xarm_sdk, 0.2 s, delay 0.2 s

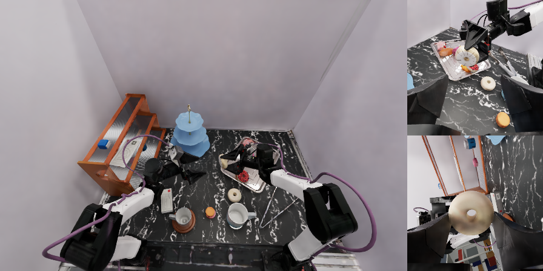R 368 -46 181, 41 86 -29, -21 -23 -95, 65. L 311 72 235, 42 -90 9, -90 -39 19, 90. Camera -77 50 847, 68 1 -74, 4 -100 2
right.set_servo_cartesian([368.3, -45.8, 181.4, -107.2, 4.9, -27.2])
right.set_gripper_position(605)
left.set_servo_cartesian([310.6, 72.2, 234.5, 64.1, -77.8, 50.1])
left.set_gripper_position(843)

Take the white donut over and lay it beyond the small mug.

right.set_servo_cartesian([326.0, -2.2, 232.3, -97.7, 13.6, -20.3])
right.set_gripper_position(220)
left.set_servo_cartesian([305.6, 68.3, 239.1, 59.4, -78.0, 53.7])
left.set_gripper_position(849)
